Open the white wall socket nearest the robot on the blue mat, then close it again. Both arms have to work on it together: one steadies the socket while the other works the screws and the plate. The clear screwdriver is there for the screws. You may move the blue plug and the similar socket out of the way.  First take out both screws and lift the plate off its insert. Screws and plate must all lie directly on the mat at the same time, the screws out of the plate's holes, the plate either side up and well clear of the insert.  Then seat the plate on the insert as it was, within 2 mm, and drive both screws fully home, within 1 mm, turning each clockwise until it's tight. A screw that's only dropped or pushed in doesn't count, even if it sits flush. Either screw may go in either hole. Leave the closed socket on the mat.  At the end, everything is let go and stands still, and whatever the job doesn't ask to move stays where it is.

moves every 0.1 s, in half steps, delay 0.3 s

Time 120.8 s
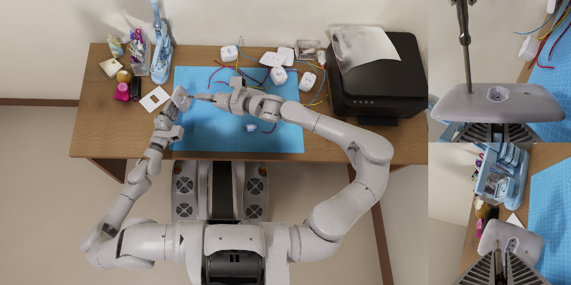C571 R487768395424551540560579513012e620716309 L466792408528506596543589482012e407748257

R498500499529482485490
R498500499531482486490
R498500499531482486490
R499500497526484488490
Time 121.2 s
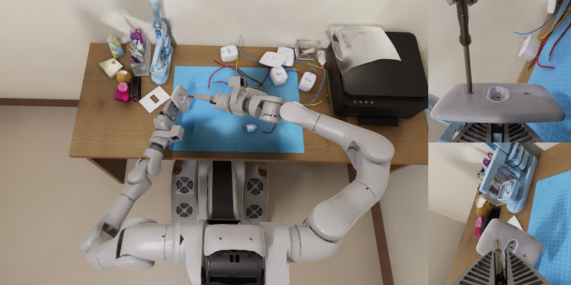C571 R487768394424551541564572527012e621715309 L466792408528506596543589482012e407748257

R501498498523486489490
R501498498520486490490
R501500498520488490490
R501500498518490491490
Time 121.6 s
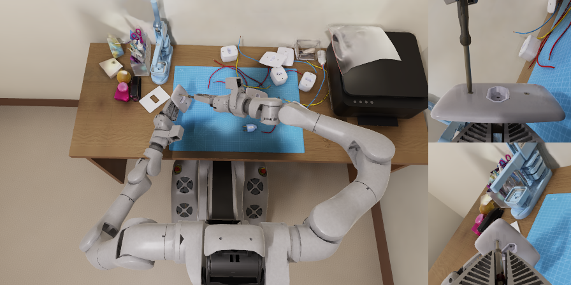C571 R487768394424549542565558549012e621714309 L466792408527506596543589482012e407748257

R499500497515490492490
R500500500514492494490
R500500500513492495490
R501500498512492494490
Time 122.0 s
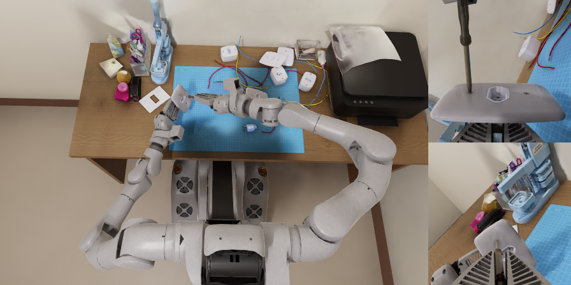C571 R487768394424549543564546561012e621713309 L466792408528506596543589482012e407748257

R501500498512494494490
R498500499512492494490
R498500499512492494490
R500500500512492494490
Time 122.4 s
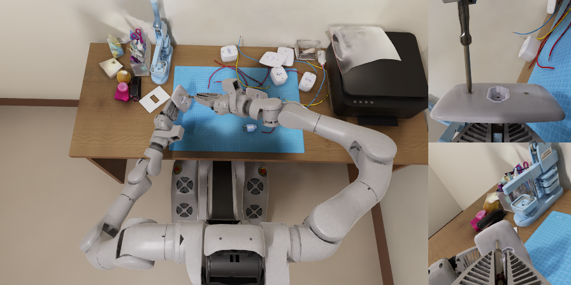C571 R487768394424548543563539567012e622713309 L466792408528506596543589482012e407748257

R498500499513494495490
R498500499513494495490
R498498499512492494490
R498500499512492494490
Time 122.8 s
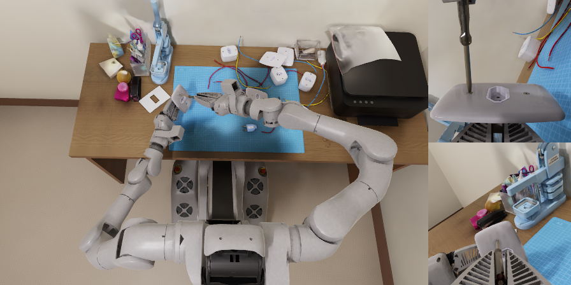C571 R487768394423548543560530574012e622713309 L466792408528506596543589482012e407748257

R500500500512492494490
R500502500514492494490
R500500500515492492490
R499500497517490493490
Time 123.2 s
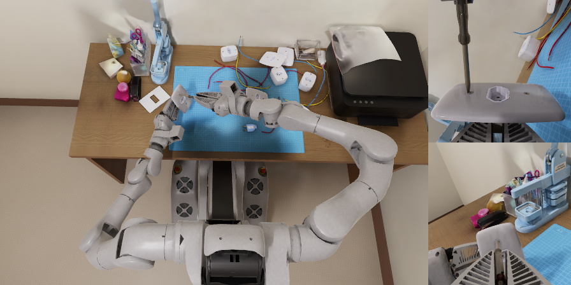C571 R487767393423547543557521579012e622712308 L466792408528506596543589482012e407748257

R499500497520488492490
R500500500517490493490
R500498500515492492490
R498500499520488490490
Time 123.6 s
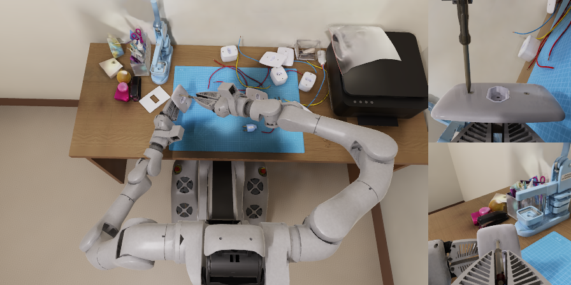C571 R487768393423546543552509585012e622712308 L466792408528506596543589482012e407748257

R498500499528484489490
R498500499528482487490
R498500499528482487490
R500500500528484487490
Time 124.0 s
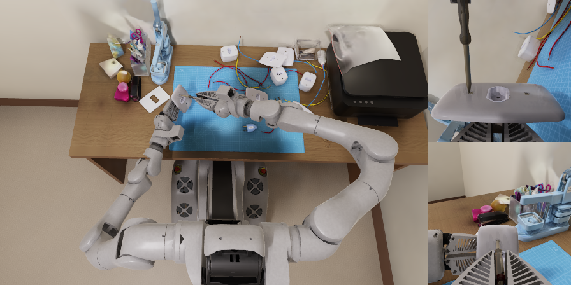C571 R487768393422545543545493589012e623711308 L466792408528506596543589482012e407748257

R498500499528484487490
R497500496528482487490
R497498496528482487490
R498500499528484487490
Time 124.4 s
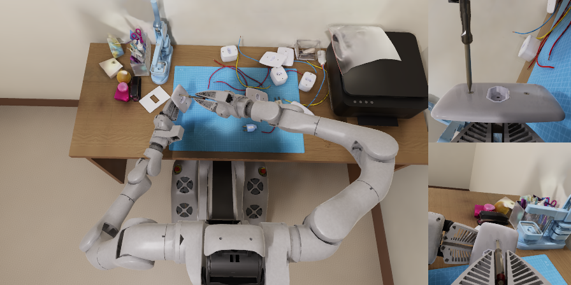C571 R487768393421544543533470590012e623711308 L466792408528506596542589482012e407748257

R498500499528482487490
R499500497528482487490
R501500498528484487490
R499500497528482487490
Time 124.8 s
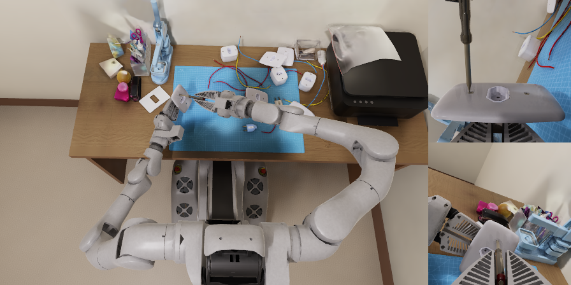C571 R487768392420543542518450585012e623710308 L466792408528506596542589482012e407748257

R498500499528482487490
R498500499523486489490
R499500497517490493490
R498500499509494495490
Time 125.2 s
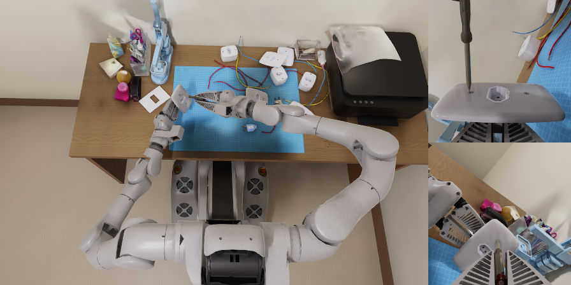C571 R487769392419542541502432573012e623709308 L466792408528506596542589482012e407748257

hold
hold
hold
hold
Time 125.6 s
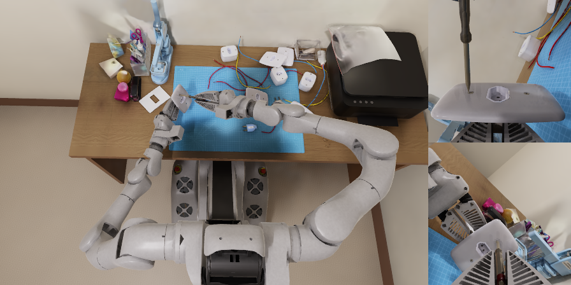C571 R487768392419542540495426567012e623708309 L466792408528506596542589482012e407748257

hold
hold
hold
L498502499
hold
